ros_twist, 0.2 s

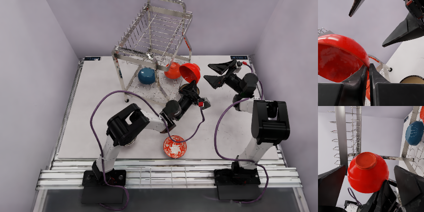R 437 -194 254, 72 69 9, 10 3 -99, 85. L 388 -124 225, 72 -64 28, -23 -59 -77, 5. Camera -177 25 969, 51 2 -86, 0 -100 -3

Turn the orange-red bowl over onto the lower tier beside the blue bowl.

right_twist: {linear: {x: -0.001, y: 0.001, z: 0.002}, angular: {x: 0.00, y: 0.00, z: 0.00}}
right_gripper: {position: 0.085}
left_twist: {linear: {x: 0.001, y: 0.000, z: -0.002}, angular: {x: 0.00, y: 0.00, z: 0.00}}
left_gripper: {position: 0.000}
